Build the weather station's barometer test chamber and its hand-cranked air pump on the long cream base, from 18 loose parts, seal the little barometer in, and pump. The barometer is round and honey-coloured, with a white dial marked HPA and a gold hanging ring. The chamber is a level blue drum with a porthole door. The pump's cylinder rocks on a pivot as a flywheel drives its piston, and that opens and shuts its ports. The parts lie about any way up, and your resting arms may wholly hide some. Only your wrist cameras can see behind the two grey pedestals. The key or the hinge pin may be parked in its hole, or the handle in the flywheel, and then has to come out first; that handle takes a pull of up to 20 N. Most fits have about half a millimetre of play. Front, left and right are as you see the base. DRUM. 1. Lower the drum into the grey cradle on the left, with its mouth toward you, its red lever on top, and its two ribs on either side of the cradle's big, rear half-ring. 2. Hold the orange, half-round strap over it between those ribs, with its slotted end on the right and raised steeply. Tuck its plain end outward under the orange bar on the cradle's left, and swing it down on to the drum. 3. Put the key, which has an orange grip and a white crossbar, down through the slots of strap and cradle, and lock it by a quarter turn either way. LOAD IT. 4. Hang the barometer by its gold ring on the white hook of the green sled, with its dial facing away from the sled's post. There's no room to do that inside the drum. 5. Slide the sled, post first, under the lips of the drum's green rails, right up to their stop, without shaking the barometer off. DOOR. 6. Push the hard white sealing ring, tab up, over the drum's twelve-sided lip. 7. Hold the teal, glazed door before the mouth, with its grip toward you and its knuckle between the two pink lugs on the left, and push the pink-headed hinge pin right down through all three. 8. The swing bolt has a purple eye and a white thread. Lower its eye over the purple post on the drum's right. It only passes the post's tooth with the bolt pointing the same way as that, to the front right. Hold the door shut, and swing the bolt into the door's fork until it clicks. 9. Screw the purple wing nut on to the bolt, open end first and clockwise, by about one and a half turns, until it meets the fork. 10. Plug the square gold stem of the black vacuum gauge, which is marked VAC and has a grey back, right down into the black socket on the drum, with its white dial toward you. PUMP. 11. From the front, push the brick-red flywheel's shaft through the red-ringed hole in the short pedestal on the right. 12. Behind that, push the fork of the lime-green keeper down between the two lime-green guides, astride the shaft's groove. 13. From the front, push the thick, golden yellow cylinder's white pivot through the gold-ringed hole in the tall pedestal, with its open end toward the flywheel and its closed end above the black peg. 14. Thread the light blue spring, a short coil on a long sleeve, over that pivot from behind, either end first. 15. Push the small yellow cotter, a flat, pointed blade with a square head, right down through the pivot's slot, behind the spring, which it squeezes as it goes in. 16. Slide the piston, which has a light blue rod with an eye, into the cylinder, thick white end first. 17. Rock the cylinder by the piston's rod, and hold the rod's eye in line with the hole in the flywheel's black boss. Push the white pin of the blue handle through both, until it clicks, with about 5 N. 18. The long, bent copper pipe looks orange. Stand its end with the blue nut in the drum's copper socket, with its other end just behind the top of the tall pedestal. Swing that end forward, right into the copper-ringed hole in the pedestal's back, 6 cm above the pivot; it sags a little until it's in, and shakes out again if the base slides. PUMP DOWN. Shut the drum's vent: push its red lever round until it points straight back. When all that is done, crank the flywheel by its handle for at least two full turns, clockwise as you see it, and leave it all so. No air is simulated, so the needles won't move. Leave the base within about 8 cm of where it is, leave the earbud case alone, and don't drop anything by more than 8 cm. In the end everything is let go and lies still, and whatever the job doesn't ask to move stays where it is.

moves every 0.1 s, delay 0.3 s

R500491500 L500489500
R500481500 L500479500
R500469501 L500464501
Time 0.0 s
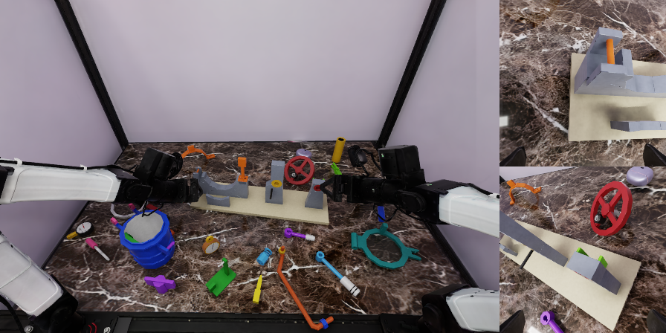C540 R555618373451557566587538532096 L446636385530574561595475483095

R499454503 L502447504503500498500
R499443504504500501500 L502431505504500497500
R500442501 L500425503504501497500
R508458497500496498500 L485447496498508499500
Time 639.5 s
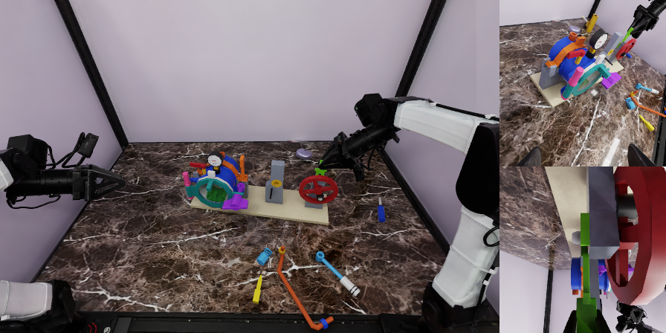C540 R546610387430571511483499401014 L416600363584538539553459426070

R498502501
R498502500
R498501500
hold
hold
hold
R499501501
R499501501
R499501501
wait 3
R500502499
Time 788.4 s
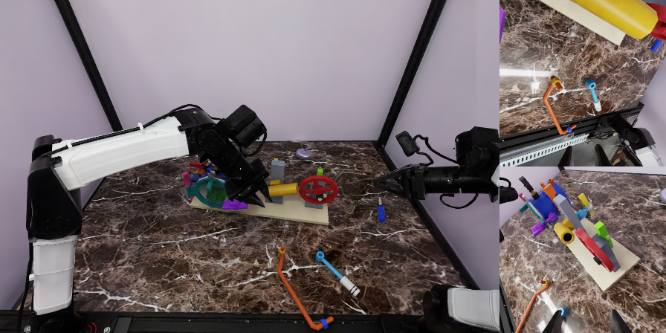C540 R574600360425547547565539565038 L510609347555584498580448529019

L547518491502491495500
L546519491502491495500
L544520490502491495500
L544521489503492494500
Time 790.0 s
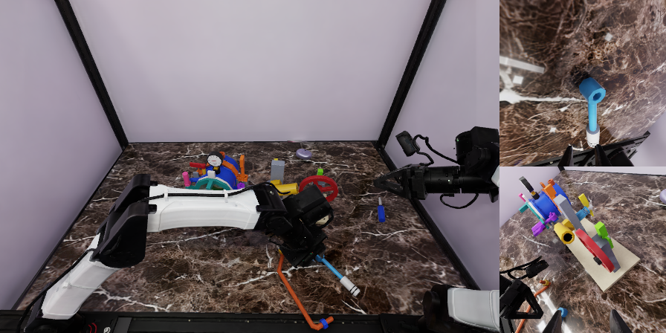C540 R574600360425547547565539565038 L539641329553584503573452548019

L519499496504497494500
L519499495504498494500
L518498496504498495500
L515499498504498496500
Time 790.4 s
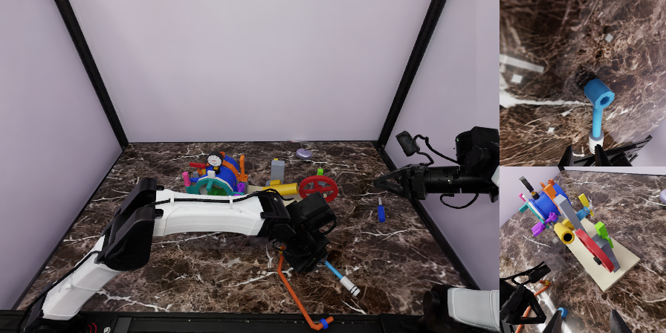C540 R574600360425547547565539565038 L541644328553584504573452549019

L513499499504498497500
L513496500504499496500
L513494500504499496500
L513494499504499496500
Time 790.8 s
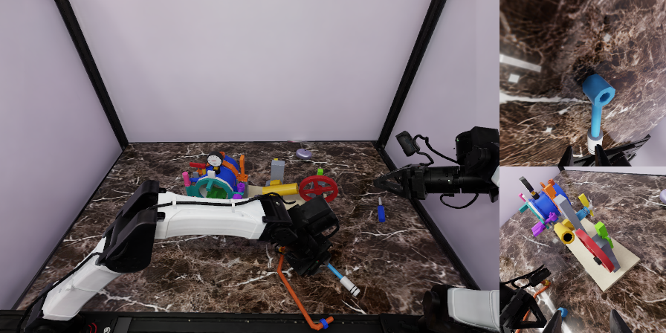C540 R574600360425546547565539565038 L542645327554584504572452550019

L512495499503499496500
L508497499502499497500
L504499501
L502499502
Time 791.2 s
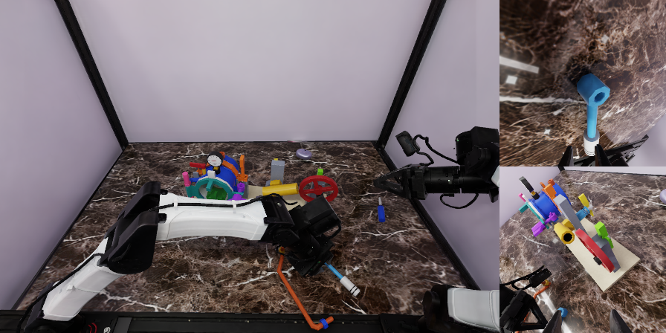C540 R574600360425546547565539565038 L544644327556583506571449549019

L500500502
hold
hold
hold
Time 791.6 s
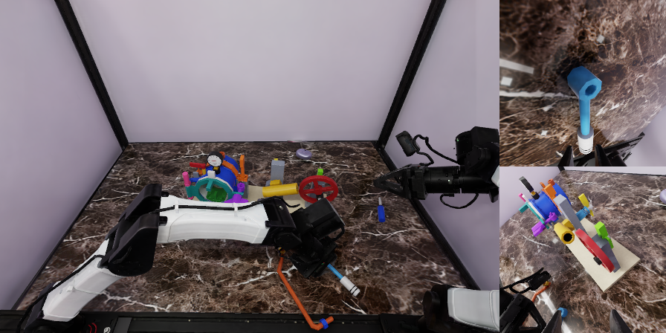C540 R574600360425547547565539565038 L545643327557582507569447549019

R495504499495499498500 L493491511501502501500
R490508498491498497500 L488481521501503501500
R486511498487497495500 L484472529502505501500
R490509499489498496500 L485473525502505501500
R491508500488500494500 L480466527502506501500
R492507500489500492500 L477460522502508501500
R487508498487499491500 L475451520502510500500
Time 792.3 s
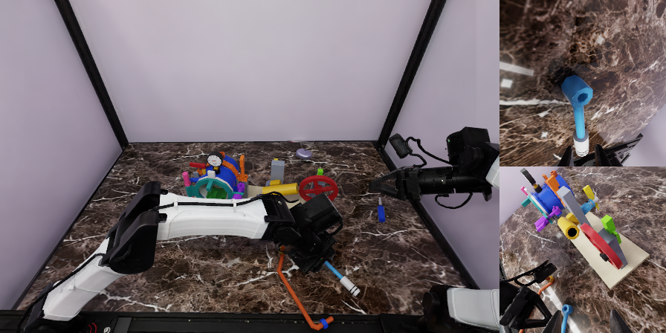C540 R570604358424552539563544564038 L543641334556582509570447548019

R487510498486499490500 L473441523503510499500
R488512497485500489500 L471435525503510497500
R489512497485500488500 L469435524503511497500
R489511496486500487509 L465440521503511498500
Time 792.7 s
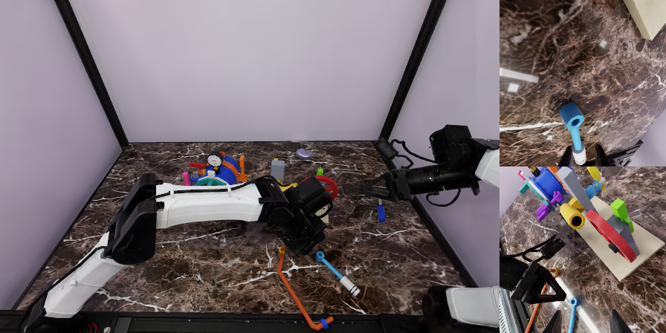C540 R565606357425559531563547562038 L539638341554584508573449545019

R490511496487501486509 L463444518503512499500
R491511495488501485506 L462448516503512499500
R491511494489501485500 L461449516503512499500
R492511494489501484500 L459449515503512498500
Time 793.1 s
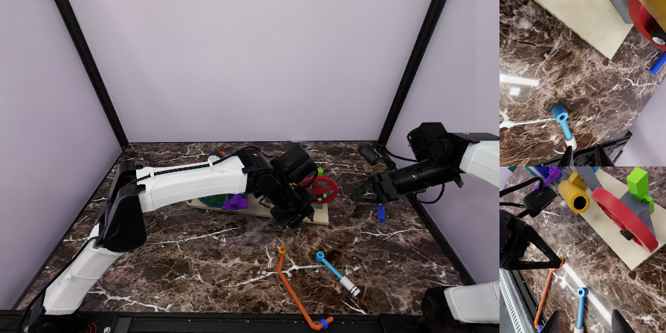C540 R559611354431570518565550557046 L531624352556583508575446539019

R492511494490501484500 L458450515504513498500
R492511494491501483500 L456451514504513497500
R493511494492501482500 L455453513504513496500
R494511494493501481500 L455455511504513496500
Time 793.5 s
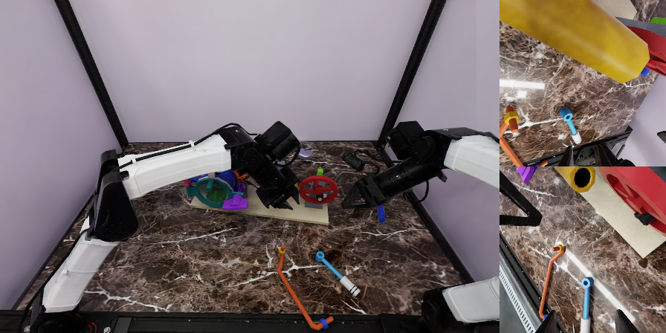C540 R555615351439579507569548554046 L522616360556583507577445532019

R494512495494502481500 L453460509505514496500
R495513494495502480500 L451467507504514498500
R495513494496502480500 L451473505504515498500
R495514495498501480500 L450476504504515498500
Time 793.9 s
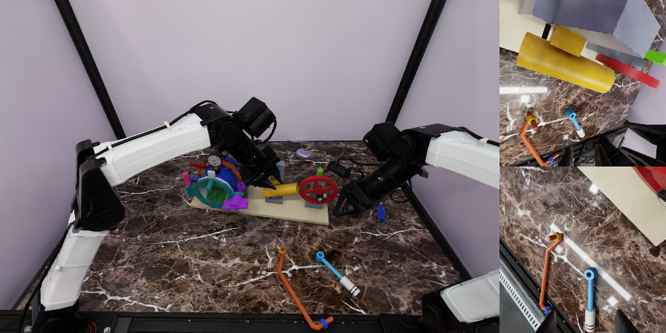C540 R551619348450586499573543553046 L512606367559580507577441525019

R496516496500501480500 L449479503504515497500
R496518497501501480500 L449479501505515497500
R496522497503501480500 L449478499506515495500
R496526497505501480500 L450479498507515495500
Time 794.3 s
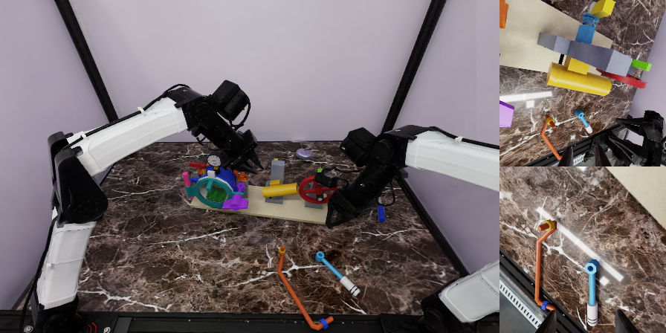C540 R547625343466594492578532553046 L497601375561579507578439515019

R495530498506501480500 L450480496507516494500
R498534498507501481500 L451481495508516493500
R500536498508502482500 L451484493509516493500
R501536498509502483500 L451485490509516493500
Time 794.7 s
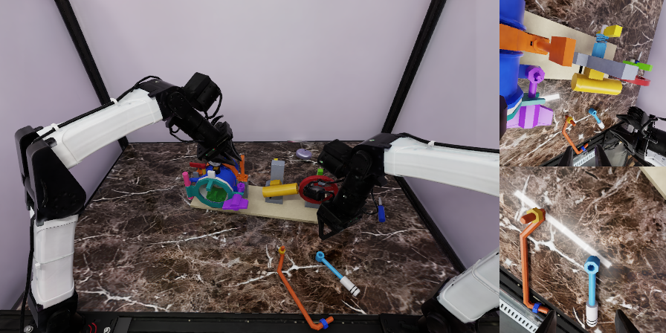C540 R544631340480598492580521556046 L485598379563577507577436506019

R502523502509502488500 L453485489511516492500
R502513507507502492500 L454485487513515491500
R504504510506503495500 L454487485513515491500
R504502510505502496500 L456487485516515490500
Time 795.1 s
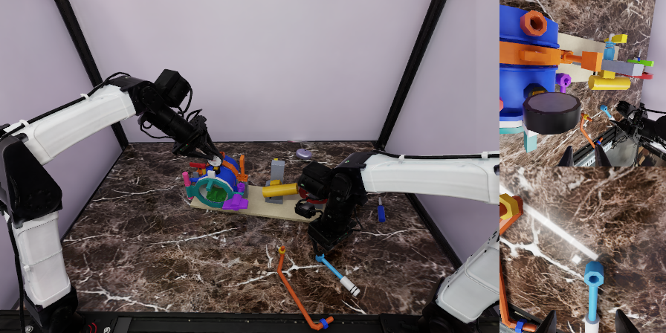C540 R542641336494600494581508558046 L469596382566574508575434495019

R504502508504502496500 L458486485518515489500
R505502507504501496500 L459489483519515489500
R504501506503501496500 L461490480520515489500
R503500504502501498500 L462491479522514489500
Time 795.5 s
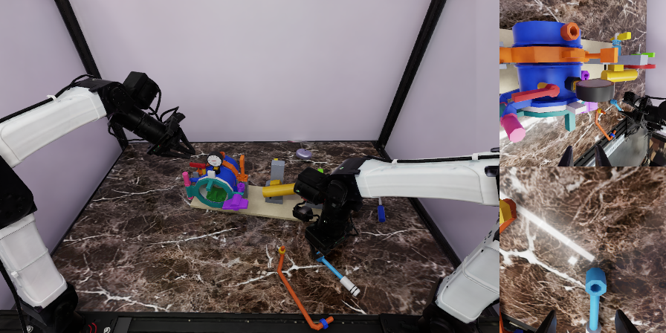C540 R543642337496600497582505557046 L451596382571570511571432481019

R501500502 L468492478521513490500
L470493476523513490500
L470494475525513490500
L477495476522512491500
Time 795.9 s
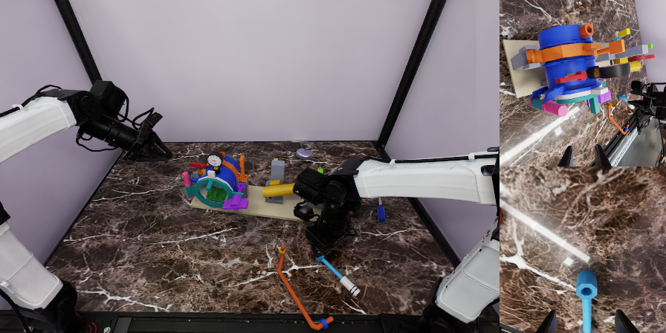C540 R544642338499600499583501556046 L437596379575564518566432466019

L477496474524511491500
L480497474525510492500
L485498475521509492500
L487496477521508493500
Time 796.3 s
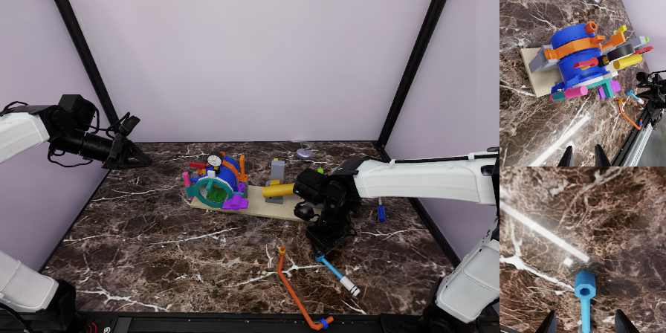C540 R544642339499600499583501556046 L428597375578558524562437453019

L492495479521508493500
L492499478519507494500
L494498479517507494500
L497496482516507494500
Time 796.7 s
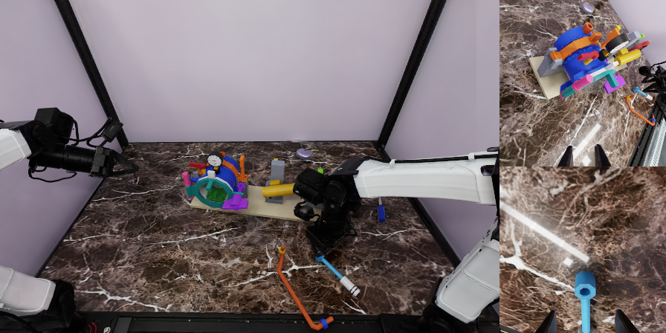C540 R544642339499600499583501556046 L421599371580551532559445441019

L499497483514506494500
L500498483512505494500
L501497483512505494500
L501496484511504494500
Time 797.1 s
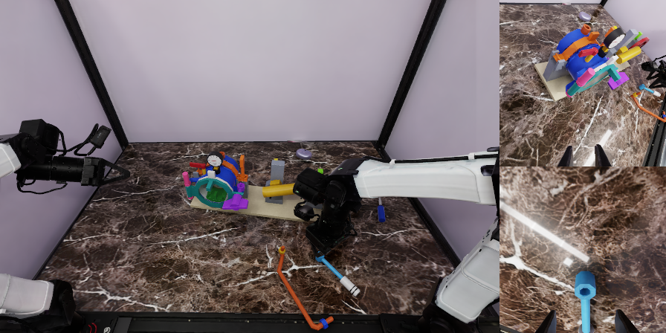C540 R544642339499600499583501556046 L417600368580547537558453434019

L501498484511504494500
L503497486509504494500
L504496488507504494500
L506495490505505494500
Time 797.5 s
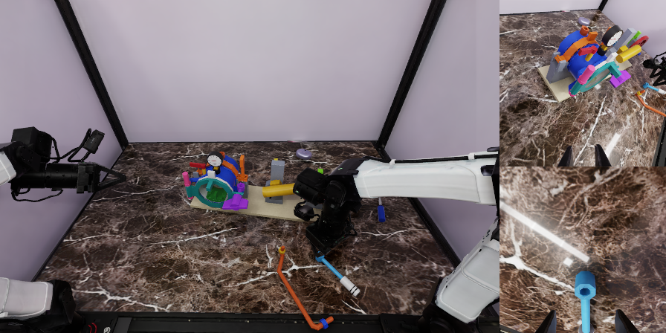C540 R544642339499600499583501556046 L415601366580544540558458430019

L506496490503504494500
L506496490502504494500
L506496490502503493500
L506496491501503494500
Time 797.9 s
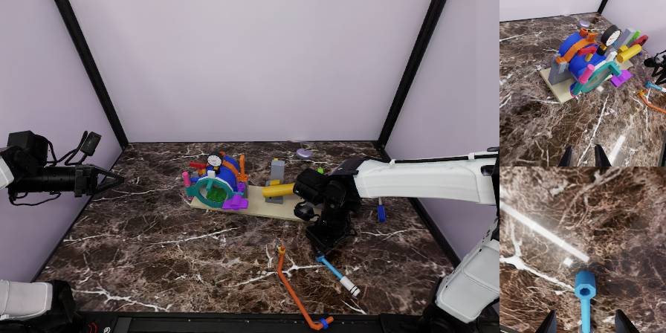C540 R544642339499600499583501556046 L415601365580543541557461428019

L505497492500503495500
L504496496500502497500
L502498497
hold
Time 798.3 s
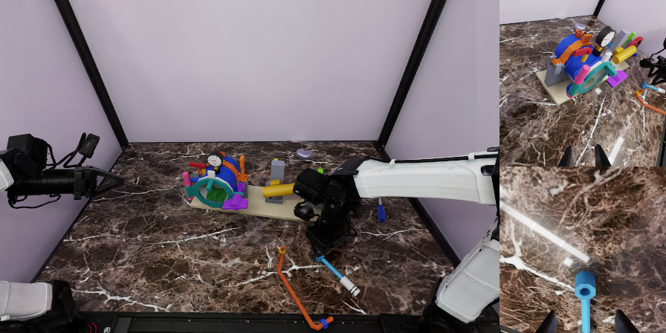C540 R544642339499600499583501556046 L416600364583539540554460426019

hold
hold
hold
hold
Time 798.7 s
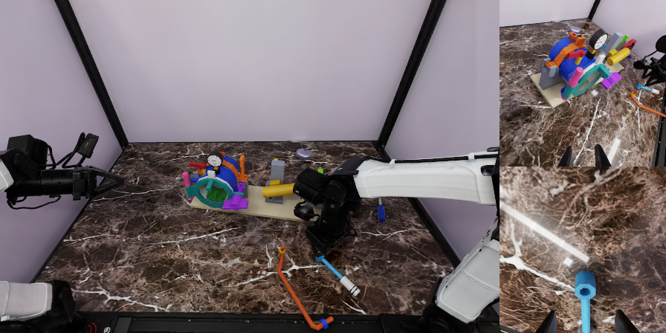C540 R544642339499600499583501556046 L416600363584537539553459426019

hold
R497503502501500501500
R495507504502500501500
R495511504
R497515502
R499519499
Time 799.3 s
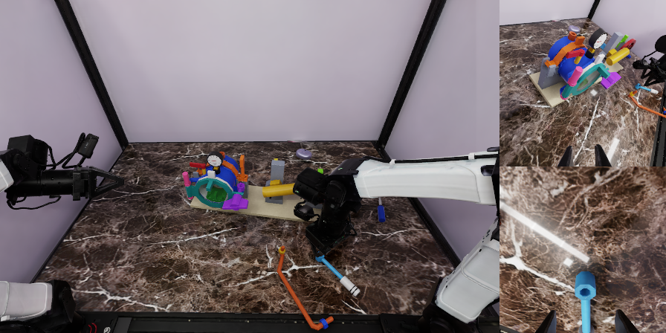C540 R543642339498600500583502556046 L416600363584537539553459426019

R502524496
R505523494497500497500
R507522492497500496500
R507520492497500496500
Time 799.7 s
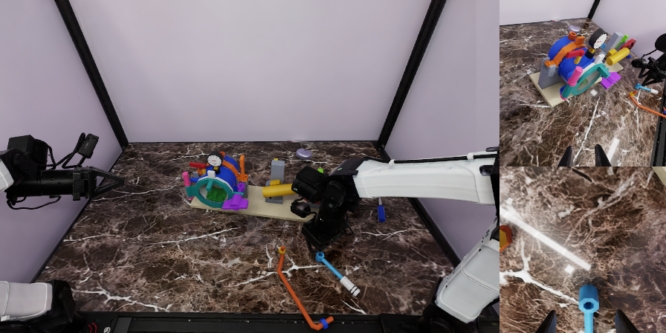C540 R541643342494600504583503556046 L416600363584537539553459426019

R508521491496500496500
R508520491496500496500
R509521490496500495500
R509521490496500495500
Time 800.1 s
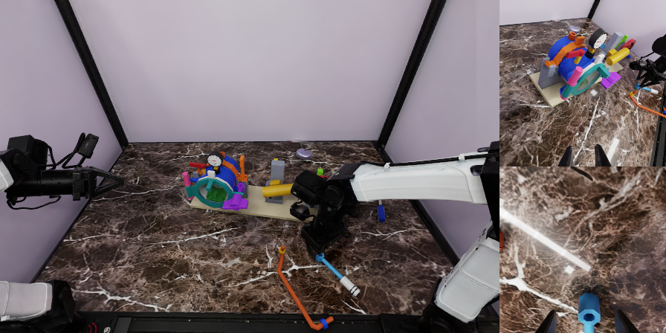C540 R541647341495600503583502556046 L416600363584537539553459426019

R509519490496500495500
R508517491496500496500
R508514491497500496500
R507513491497500496500
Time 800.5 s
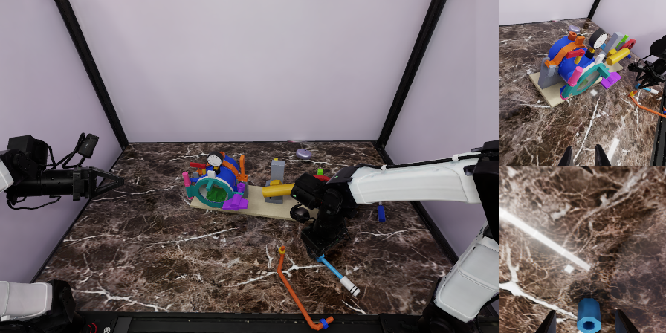C540 R541649341496600503583502556046 L416600363584537539553459426019

R508513491496500496500
R508513491496500496500
R507511492497500496500
R505507494498500497500
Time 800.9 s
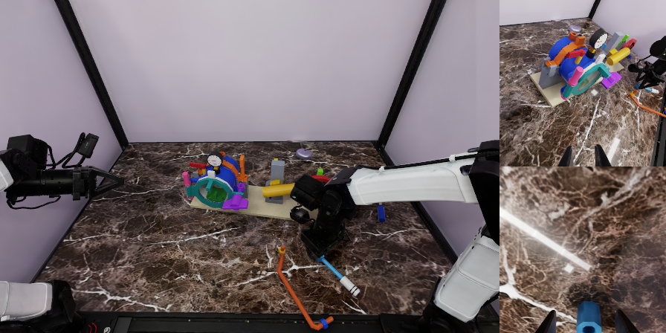C540 R541649341496600503583502556046 L416600363584538539553459426019

R501502497
hold
hold
R501500501500500500460
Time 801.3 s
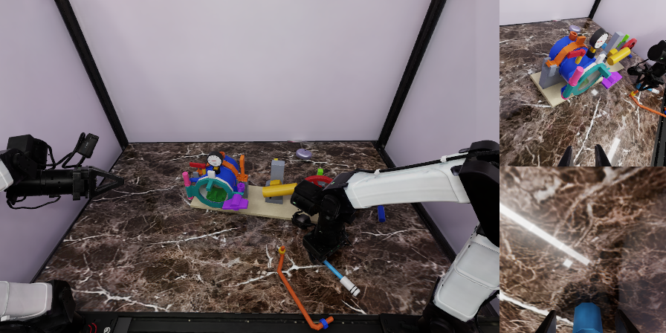C540 R543652339499600500583501556046 L416600363584538539553459426019

R501500501500500500460
R501500501500500500470
R501500500500500500482
R501500500500500500482
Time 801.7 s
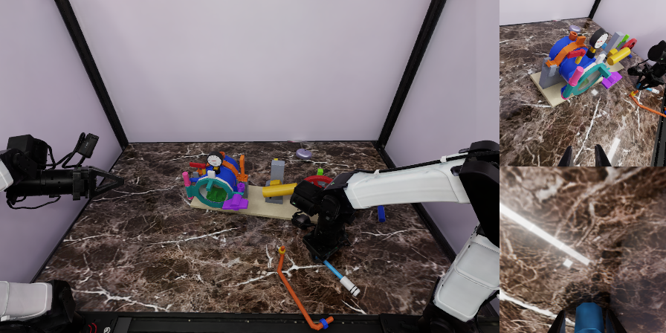C540 R543652338499600500583501556020 L416600363584538539553459426019

R501500500500500500482
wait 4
R500488500
R500476500
R498457502501500501490
R494438506503500503490
R490423509505500506490
R493419507505500506490
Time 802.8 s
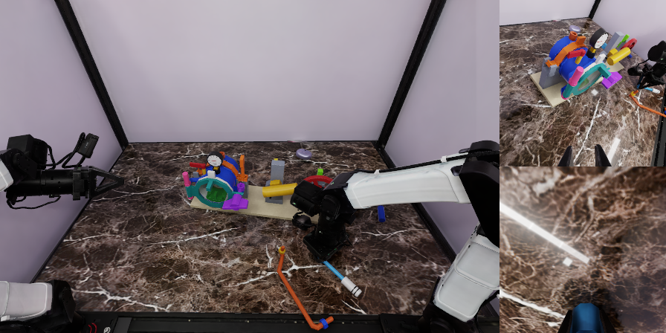C540 R544650338501600498583501556020 L416600363584538539553459426019

R500420501505501505490
R505422497505501504490
R510425497509504505490
R512427500513507507490
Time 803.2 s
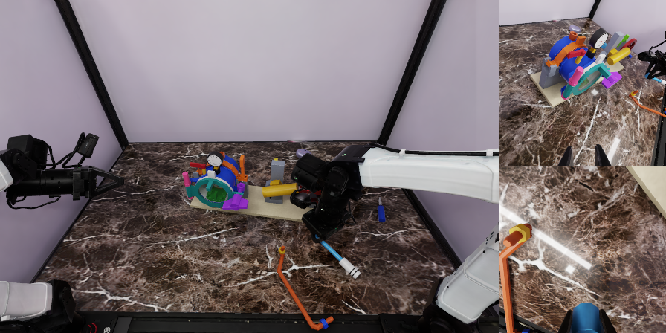C540 R539628342493600505583503556020 L416600363584538539553459426019

R512441505517510508490
R510453510519512509490
R506467516519515510490
R502475522520516511490
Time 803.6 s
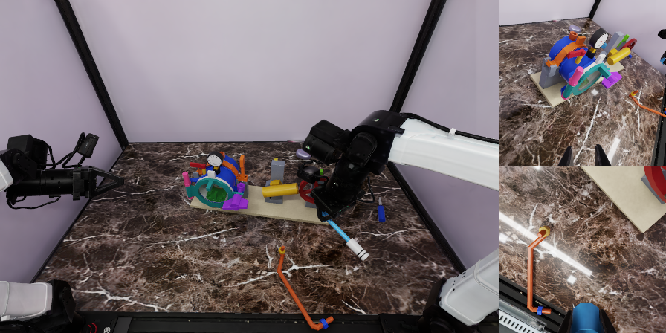C540 R541609343487598517585503553020 L416600363584538539553459426019

R499482526521517513490
R497485529522518514490
R495483530522518516490
R493480532523519518490
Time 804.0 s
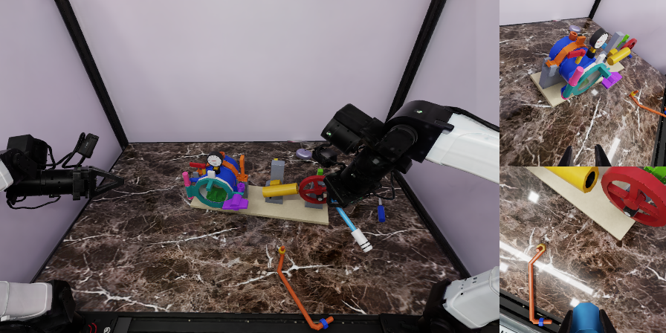C540 R545603346484593534591501542020 L416600363584538539553459426019

R493479531523519519490
R494479530523519520490
R495478529523519521490
R497477528523519522490
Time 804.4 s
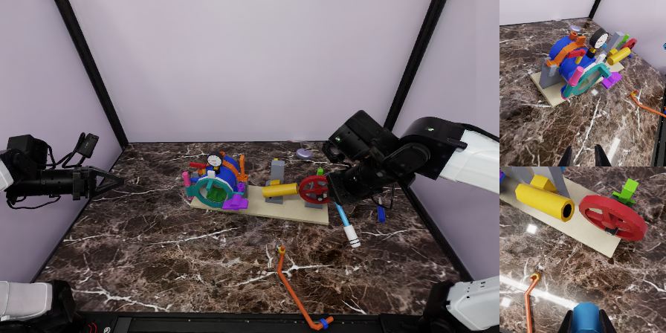C540 R546603352483584551596504527020 L416600363584538539553459426019

R498476527523519522490
R499475525523519523490
R500475523522519524490
R502475522522519525490
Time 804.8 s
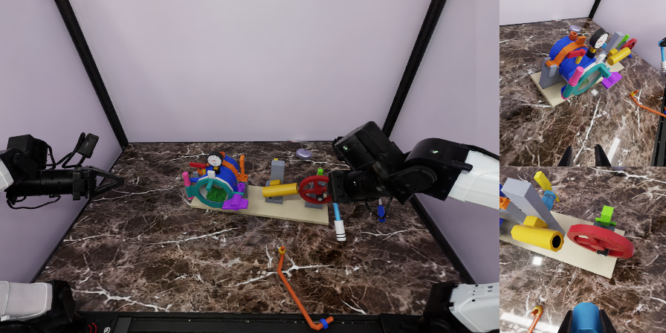C540 R547603357482572567598513512020 L416600363584538539553459426019

R504474520522518526490
R506474518522518526490
R507473516521518527490
R509472514521518527490
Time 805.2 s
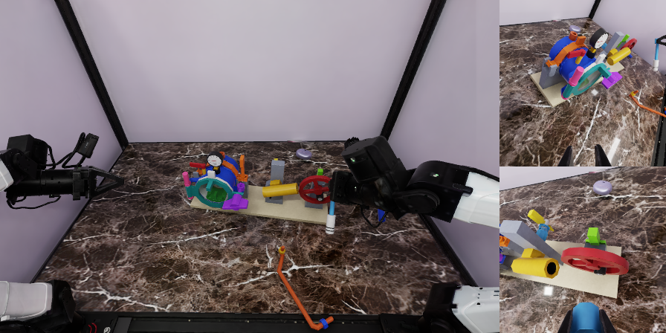C540 R549604362484558580597526500020 L416600363584538539553459426019

R510473512521518528490
R511474510520517528490
R513475508520517529490
R514475507520516529490
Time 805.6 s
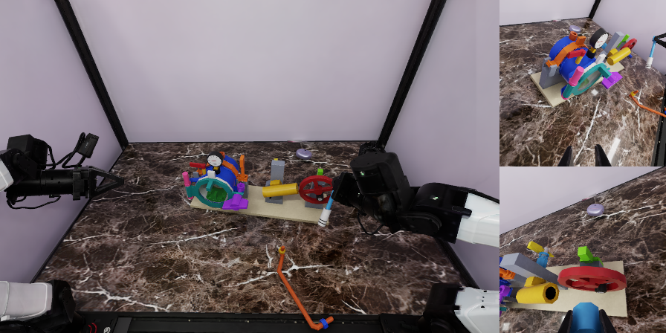C540 R553604364489544589590543490020 L416600363584538539553459426019

R516476505520516530490
R517477503520515530490
R518477501519515531490
R519478500519515531490
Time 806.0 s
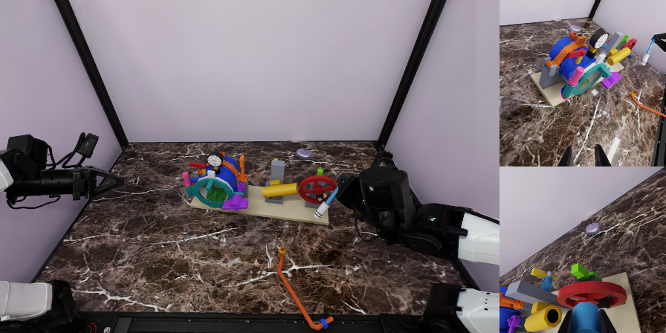C540 R558605365496528596577562485020 L416600363584538539553459426019

R519480499519515531490
R520482497519514531490
R518485497518513531490
R517486498519513532490
